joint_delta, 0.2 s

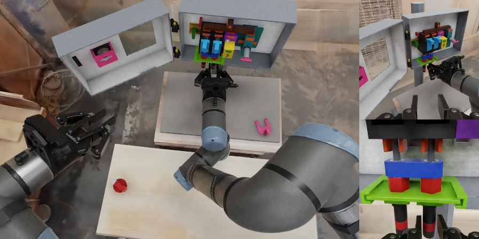R joints -42 -151 -92 44 43 13, 754 9 973, 98 -1 -21, -1 -100 1, 24. L joints -40 -55 -142 -62 26 78, 450 282 1216, 74 -52 -43, -58 -82 0, 29. Camera 247 80 1769, 35 5 -94, 5 -100 -3

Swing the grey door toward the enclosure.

R527533432518477519499 L377382662530655418541
